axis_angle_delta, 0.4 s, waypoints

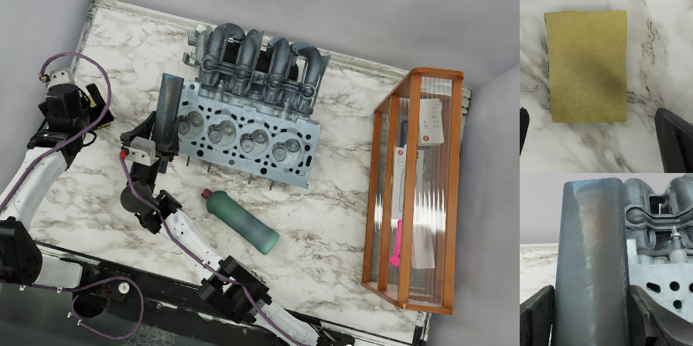R 426 180 224, 99 -2 15, -2 -100 -1, 50. L 418 425 88, 54 42 -73, 60 -80 -1, 87. Camera 249 -94 1072, 13 4 -99, 25 -97 0

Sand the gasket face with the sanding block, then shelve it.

right position: -0.4 -6.3 -1.0; rotation: 0.39 0.74 0.55 0.9; gripper: 3.0
left position: 0.0 0.0 0.1; rotation: -0.43 -0.84 0.33 0.4
